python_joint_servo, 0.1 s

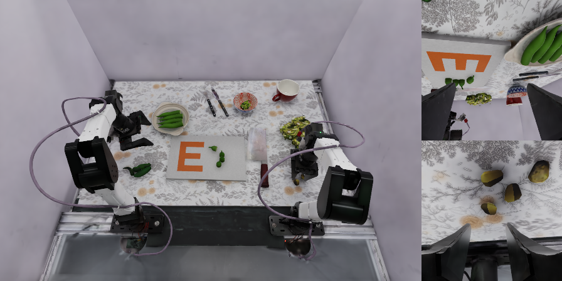R joints -10 78 46 -54 0 -3, 184 -336 48, 7 -1 -100, -11 -99 0, 44. L joints 10 96 78 -67 16 -93, 329 284 134, 13 -26 -96, 97 24 7, 92. Camera -198 2 934, 53 2 -85, 2 -100 -2
right.servo_j([-0.170, 1.366, 0.796, -0.937, -0.006, -0.056])
right.gripper.move(0.044)
left.servo_j([0.180, 1.672, 1.360, -1.174, 0.284, -1.626])
left.gripper.move(0.092)

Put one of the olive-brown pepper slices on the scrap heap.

right.servo_j([-0.174, 1.398, 0.755, -0.870, -0.010, -0.059])
left.gripper.move(0.093)
